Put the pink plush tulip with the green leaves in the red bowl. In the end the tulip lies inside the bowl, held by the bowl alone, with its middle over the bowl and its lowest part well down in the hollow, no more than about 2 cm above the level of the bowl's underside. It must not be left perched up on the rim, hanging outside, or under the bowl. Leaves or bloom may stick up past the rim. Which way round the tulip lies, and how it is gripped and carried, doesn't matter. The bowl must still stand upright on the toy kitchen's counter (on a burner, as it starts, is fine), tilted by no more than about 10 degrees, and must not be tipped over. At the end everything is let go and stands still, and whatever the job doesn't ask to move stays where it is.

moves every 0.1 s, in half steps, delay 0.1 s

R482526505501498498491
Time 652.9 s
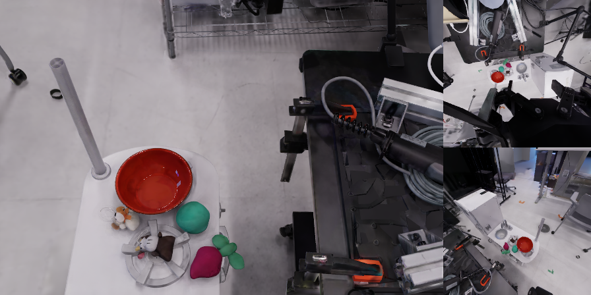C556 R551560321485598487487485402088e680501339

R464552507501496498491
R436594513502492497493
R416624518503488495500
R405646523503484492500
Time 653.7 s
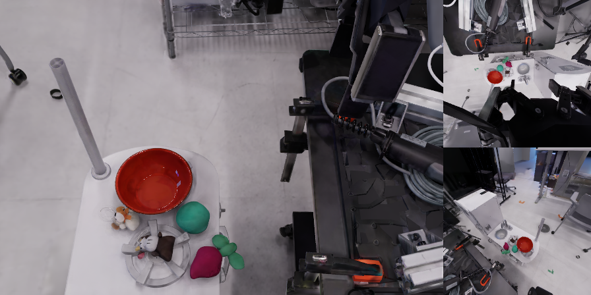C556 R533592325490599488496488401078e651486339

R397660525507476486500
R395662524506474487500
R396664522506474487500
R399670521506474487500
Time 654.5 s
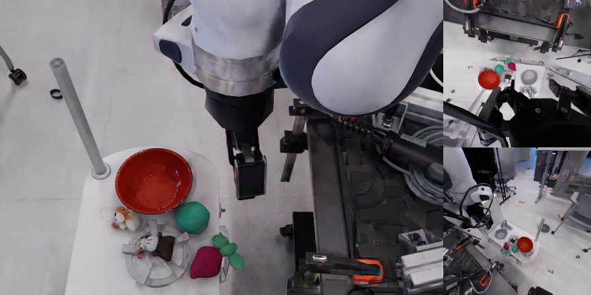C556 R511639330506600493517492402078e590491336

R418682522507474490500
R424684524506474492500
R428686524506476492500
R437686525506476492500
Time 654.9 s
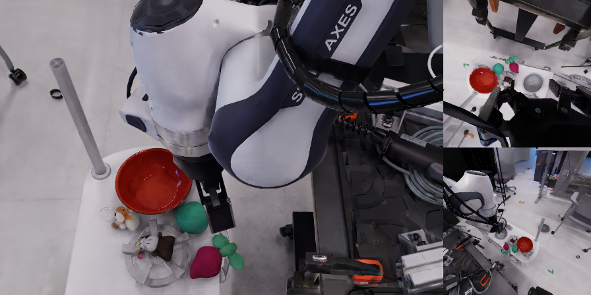C556 R504665332513599496528493404078e567509335

R443688524506478494500
R451688523505480496500
R457690521505482496500
R468688519504484498500
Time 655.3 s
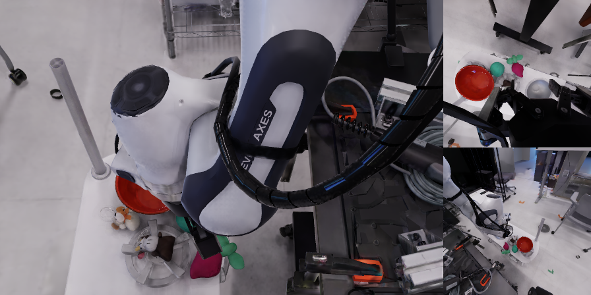C556 R501691334518598500535493407078e553530334

R473688518503486499500
R479666517502490501500
R483644515501492503500
R479594513499494504500
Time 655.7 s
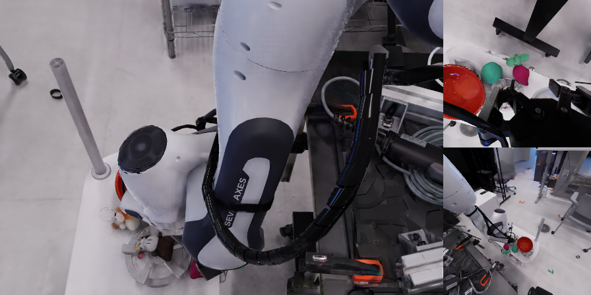C556 R501716335520598502539493408078e547551334

R476550510499496504500
R474518509
R473500508
R478494507
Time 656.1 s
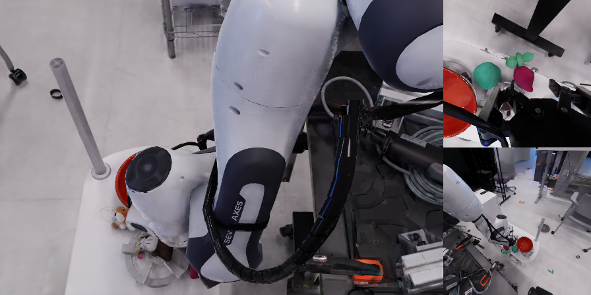C556 R500723336519598502539494408078e545559334

R486496507
R493498507
R498498503
hold
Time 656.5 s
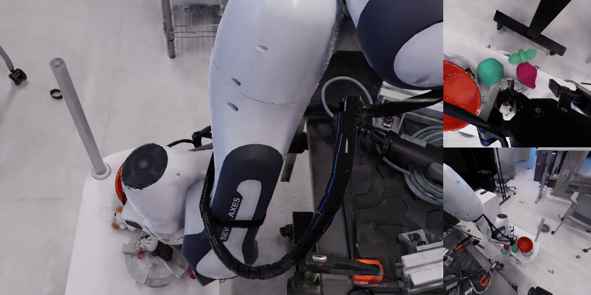C556 R498723337518598502540495409078e545559335

hold
R502500494
R501500496
hold
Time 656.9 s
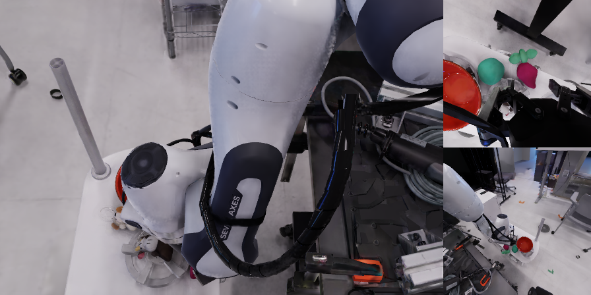C556 R498723337518598502541494409078e545560335

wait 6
R506518502
R511536505
R514554507
R513566509
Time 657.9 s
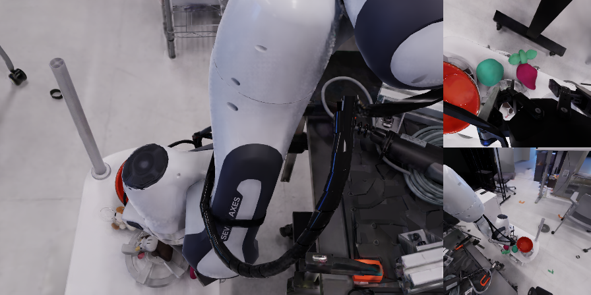C556 R500725337519598502540494409078e545562336

R508564506
R502558504
R494544501
R492532502501498506500
